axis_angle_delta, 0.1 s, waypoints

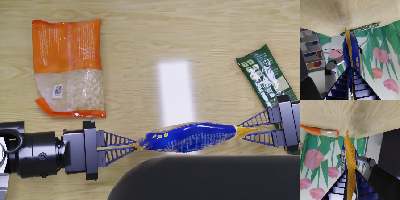R 223 -173 143, -11 95 -29, -97 -16 -17, 18. L 196 57 145, 11 -95 -28, 98 6 17, 9. Camera 142 22 870, 20 0 -98, -1 -100 0

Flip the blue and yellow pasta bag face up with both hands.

right position: -0.1 0.1 -0.1; rotation: 0.13 -0.93 0.33 9.6; gripper: 0.0
left position: 0.2 0.1 -0.3; rotation: 0.16 -0.95 -0.26 9.4; gripper: 0.0
